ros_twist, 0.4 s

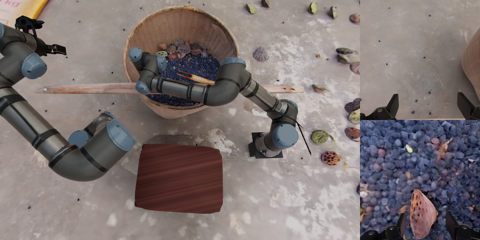R 428 188 235, 1 -14 -99, -95 -32 4, 63. L 374 579 619, 47 0 -88, 1 -100 1, 88. Camera -227 19 1324, 34 -1 -94, -3 -100 0

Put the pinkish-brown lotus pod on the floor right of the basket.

right_twist: {linear: {x: 0.000, y: 0.000, z: -0.002}, angular: {x: 0.00, y: 0.00, z: 0.00}}
right_gripper: {position: 0.059}
left_twist: {linear: {x: 0.000, y: 0.000, z: 0.000}, angular: {x: 0.00, y: 0.00, z: 0.00}}
left_gripper: {position: 0.088}
